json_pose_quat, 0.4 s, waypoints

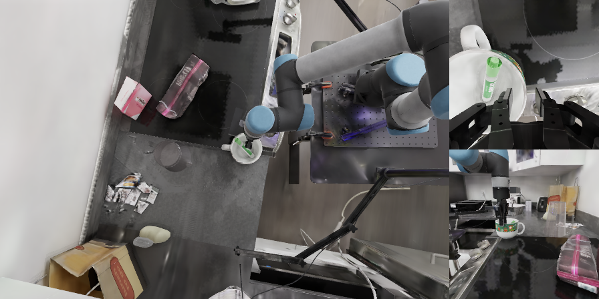R 455 266 102, 0 0 -100, -10 -99 0, 31. Camera 523 440 1186, 2 -9 -100, -99 -17 0
{"arm": {"position": [0.455, 0.266, 0.102], "rotation": [0.002, 0.999, -0.051, 0.001], "gripper": 0.031}}

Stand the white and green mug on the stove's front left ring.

{"arm": {"position": [0.455, 0.265, 0.079], "rotation": [0.003, 0.999, -0.052, 0.000]}}
